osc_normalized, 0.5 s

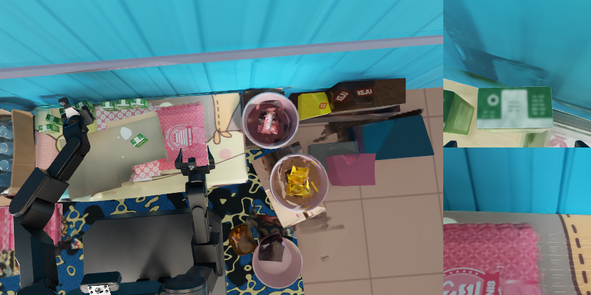R 447 -227 171, 94 1 -34, 2 -100 3, 99. L 651 233 109, 64 21 -74, 30 -95 -1, 57. Camera 342 -328 1377, 9 0 -100, -8 -100 -1

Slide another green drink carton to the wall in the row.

[0.000, 0.000, 0.000, 0.000, 0.000, 0.000, -0.98, 0.047, 0.005, -0.074, 0.003, -0.010, 0.017, -0.34]
